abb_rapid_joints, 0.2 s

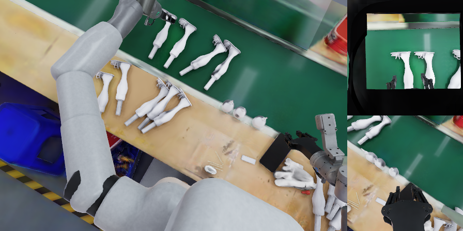R joints 1 54 -14 -120 45 62 10, 406 -200 157, 47 36 -80, 61 -79 0, 33. L joints -68 47 77 -50 -90 52 10, 605 437 111, 43 3 -90, 7 -100 0, 72. Camera 117 114 962, 18 10 -98, 49 -87 0
T_ROB_R: MoveAbsJ [1.5,54.1,-14.5,-119.9,45.2,61.6,9.6], vmax, fine, tool0;
T_ROB_R: g_MoveTo 33.1;
T_ROB_L: MoveAbsJ [-68.4,47.2,77.0,-49.7,-90.3,52.2,9.8], vmax, fine, tool0;
T_ROB_L: g_MoveTo 71.7;

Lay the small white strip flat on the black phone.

T_ROB_R: MoveAbsJ [10.2,59.6,-25.1,-117.9,41.1,61.0,19.1], vmax, fine, tool0;
T_ROB_R: g_MoveTo 32.0;
T_ROB_L: g_MoveTo 72.4;
